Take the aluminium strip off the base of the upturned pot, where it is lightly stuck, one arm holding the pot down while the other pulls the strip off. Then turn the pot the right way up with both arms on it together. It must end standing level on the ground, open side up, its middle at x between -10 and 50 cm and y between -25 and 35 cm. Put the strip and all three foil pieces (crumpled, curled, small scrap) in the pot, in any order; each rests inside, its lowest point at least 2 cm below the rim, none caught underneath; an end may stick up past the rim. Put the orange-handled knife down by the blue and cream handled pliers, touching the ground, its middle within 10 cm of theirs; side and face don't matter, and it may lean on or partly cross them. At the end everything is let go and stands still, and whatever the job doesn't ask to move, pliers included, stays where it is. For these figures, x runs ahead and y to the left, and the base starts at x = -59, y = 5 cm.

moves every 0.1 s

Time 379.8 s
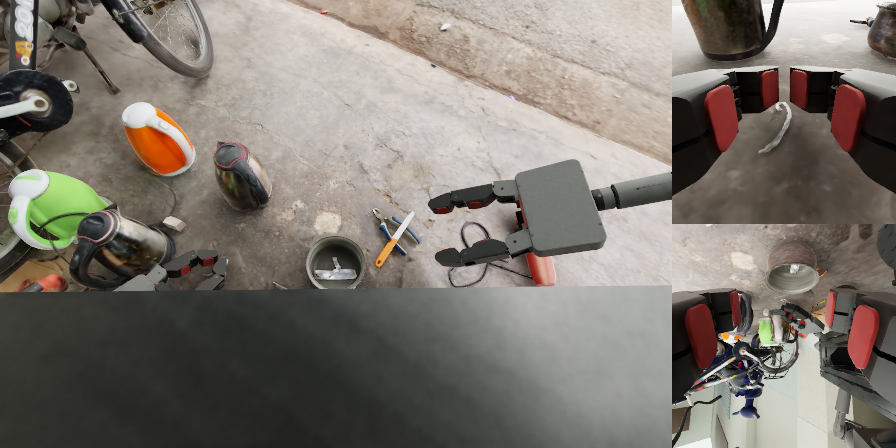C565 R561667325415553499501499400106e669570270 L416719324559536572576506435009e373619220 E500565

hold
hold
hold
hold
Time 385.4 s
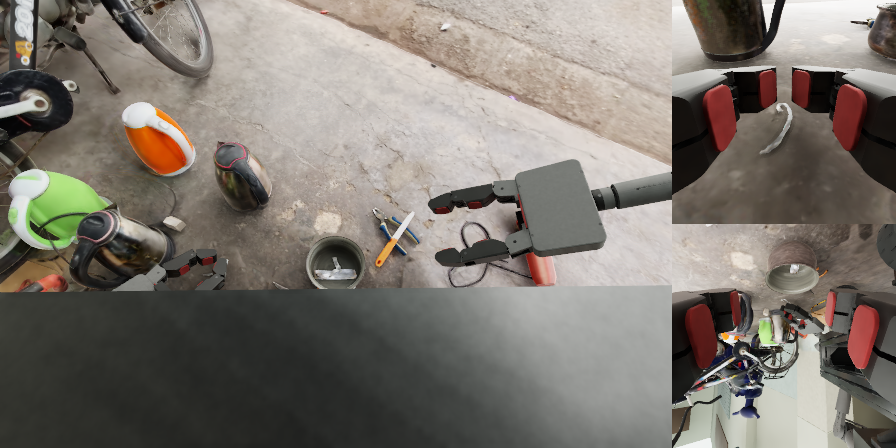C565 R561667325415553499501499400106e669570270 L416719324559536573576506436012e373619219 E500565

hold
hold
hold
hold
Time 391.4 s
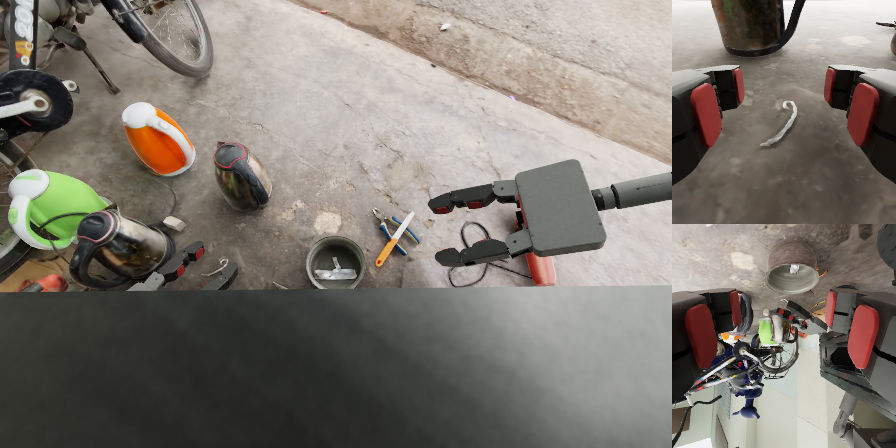C565 R561667325415553499501499400106e669570270 L413718324546537580586505448106e382618207 E500565

hold
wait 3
B496499500
B491498500
B487496500
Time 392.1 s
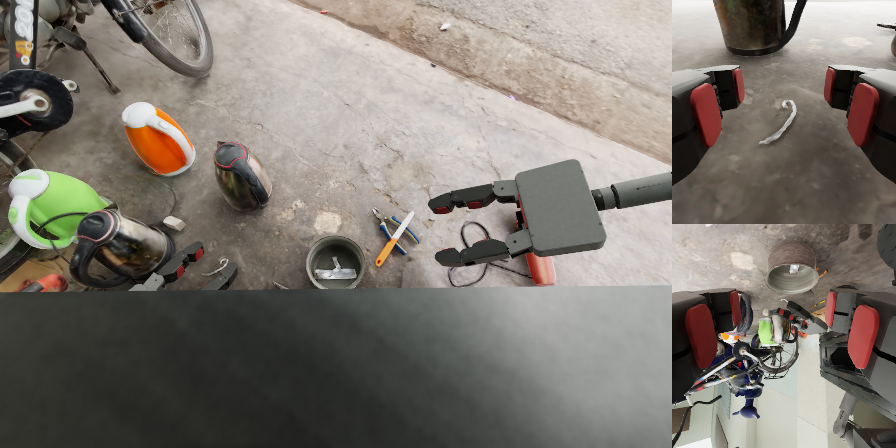C565 R561667325415553499501499400106e669570269 L413718323546537581586504449106e383618206 E500565

B484494500
B482493501
B482493501
B482492501
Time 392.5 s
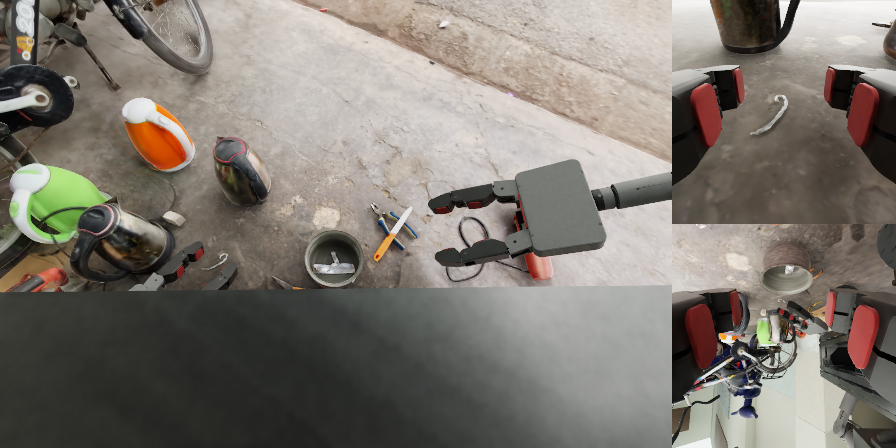C566 R561670320415553500499499400106e669574262 L413722320547537580585504448106e381622204 E500565

B482492501
B482492501
B482492501
B482492501
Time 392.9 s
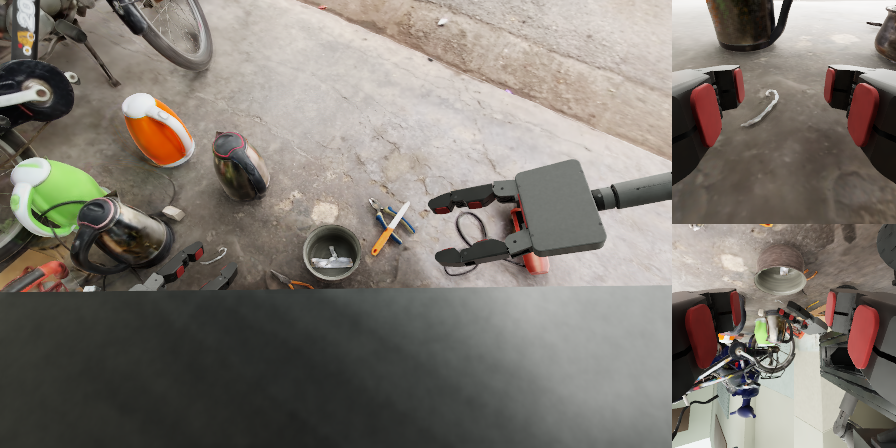C565 R563671324415553500500499400106e670575268 L415723324547537580585504448106e383622208 E500565

B482491501
B487493500
B491495500
B495496500
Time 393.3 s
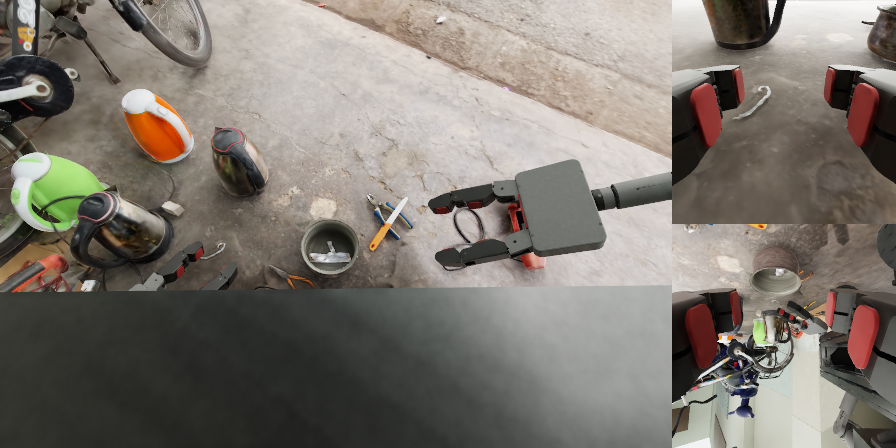C566 R561671326415553500500499400106e668575269 L412723326547537580585504448106e381622210 E500565

hold
hold
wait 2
L496500498500499499500
L493501496499499498500
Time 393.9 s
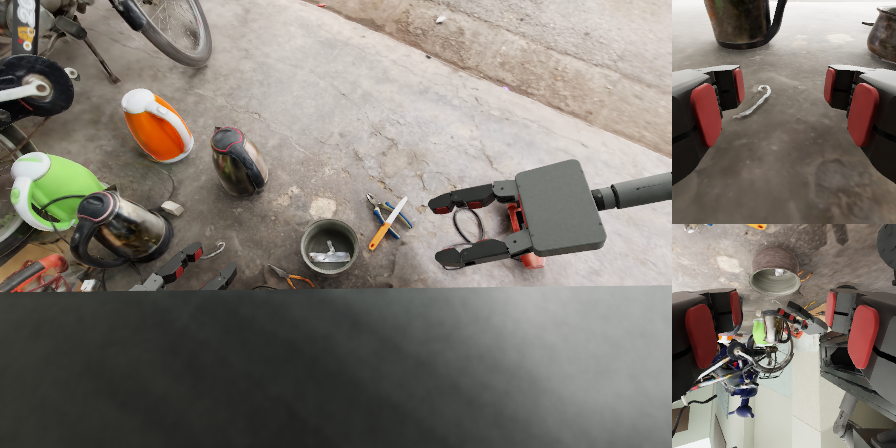C566 R561670318415553500500499400106e668574261 L412722317546537581586504449106e381621202 E500565

L492501495
L493501496500500498500
L494501497
L494499498500499499500
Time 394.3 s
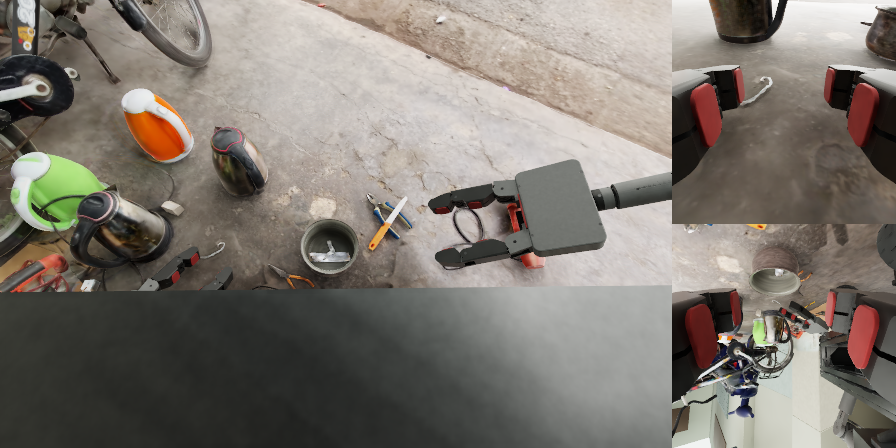C566 R561670318415553500500499400106e668574261 L409723315547536580586501449106e379622204 E500565

L495500497
L496500497499500499500
L497501498
L497503499
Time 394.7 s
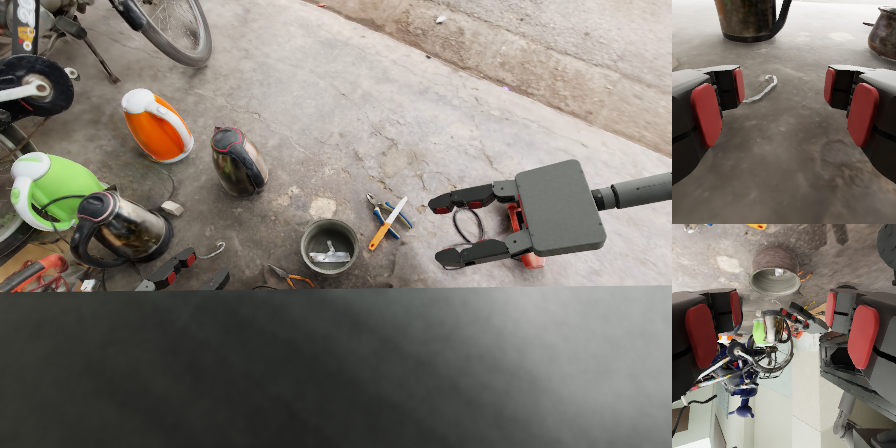C566 R561670318415553500500499400106e668574261 L407724314547537580586500449106e377621204 E500565

L497503499
L498501500500500499500
L498501499
L498502499
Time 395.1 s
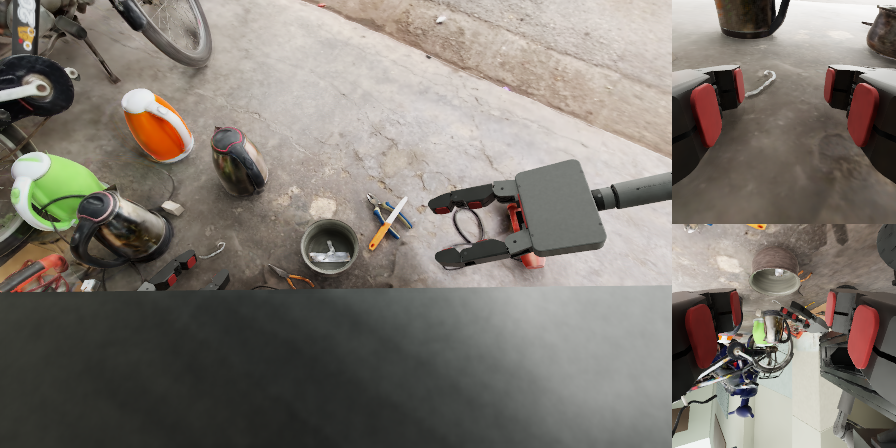C566 R561670318415553500500499400106e668574261 L407725313548537580586499449106e377622207 E500565

L497502499
L497502500500499499500
L498502500
L498501500
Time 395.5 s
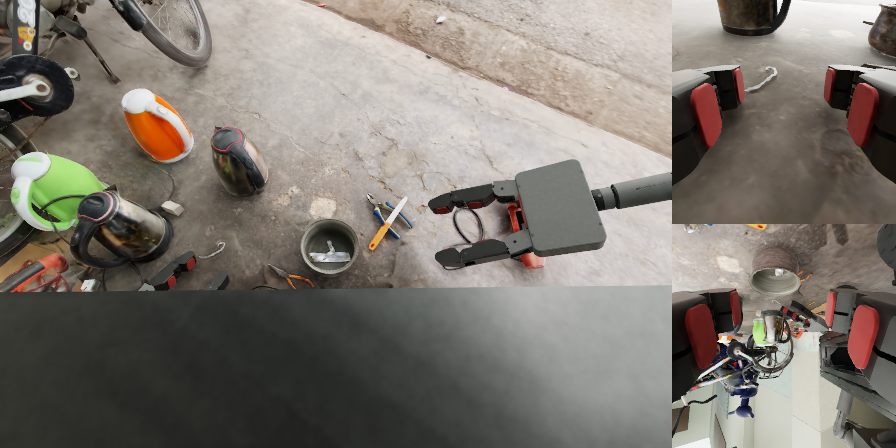C566 R561670318415553500500499400106e668574261 L406726312547536580587498450106e376623210 E500565

L498501499
L498502499
L498502499e499502513
Le500502510
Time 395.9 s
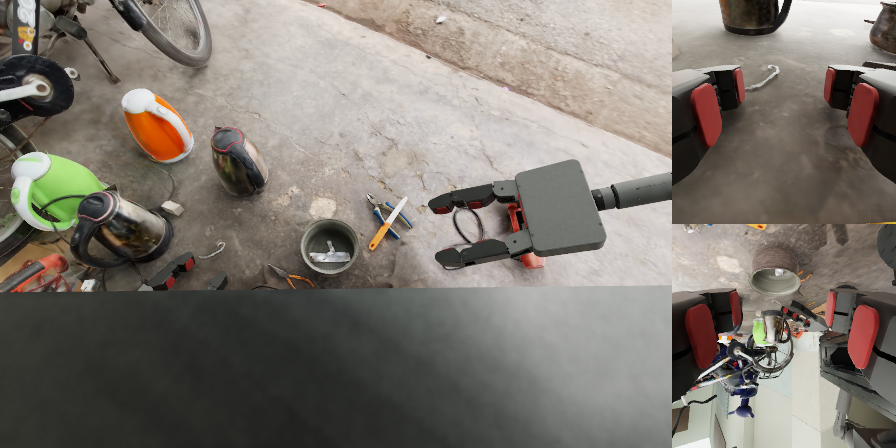C566 R561670318415553500500499400106e668574261 L405726312547536581586499450106e375623212 E500565

hold
hold
hold
L500499503
L501499506
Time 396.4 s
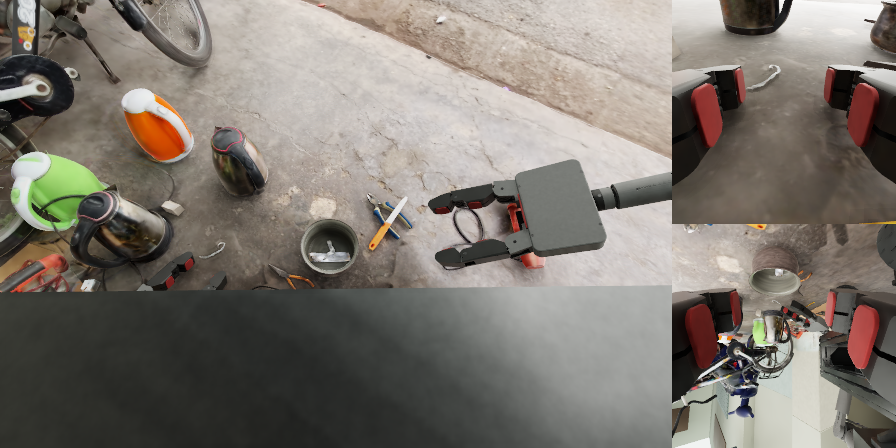C566 R561670318415553500500499400106e668574261 L404726312547536581587499450106e375623213 E500565

L502500506e501501506
L504500504e502501504
L506500501e503501502
L506500498e504501500
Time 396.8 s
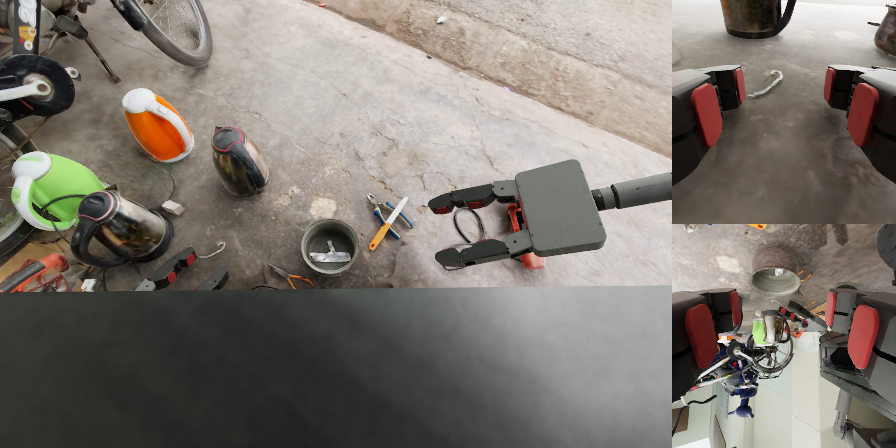C566 R561670318415553500500499400106e668574261 L406726316547535581587500450106e377623212 E500565

L505500497e504501501
L506500497e504501501
L505500498
L505500497e503501501
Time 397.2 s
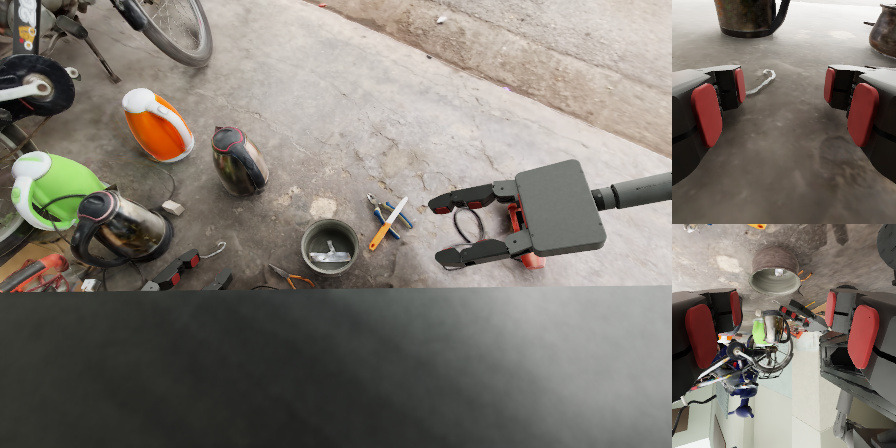C566 R561670318415553500500499400106e668574261 L409726314547536581587499450106e379624211 E500565

L504500498
L504500498
L503500498
L503500498
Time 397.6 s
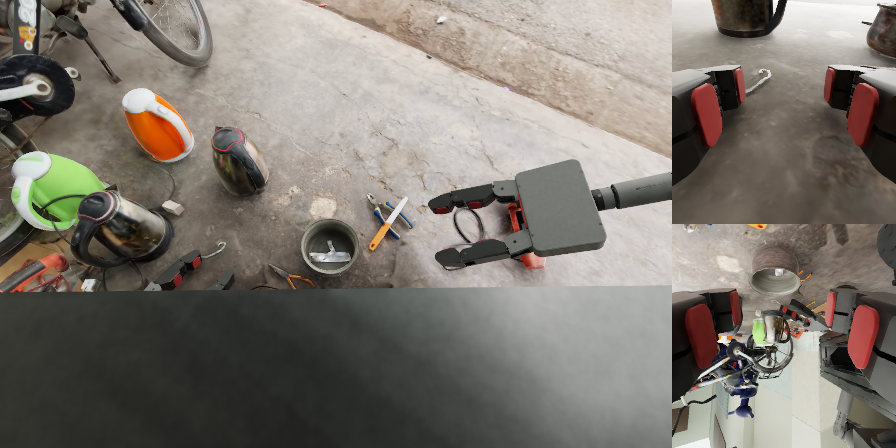C566 R561670318415553500500499400106e668574261 L410726313547536581587499450106e380624210 E500565

L503499499
L503499498
L502500498
L502500499e503501503
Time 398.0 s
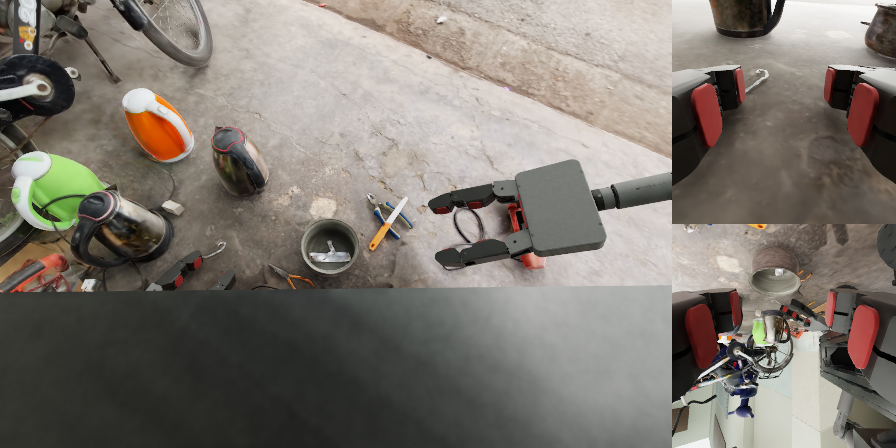C566 R561670318415553500500499400106e668574261 L411726313547536581587499450106e381624208 E500565

L503500499
L504500498
L504500498
L503499499
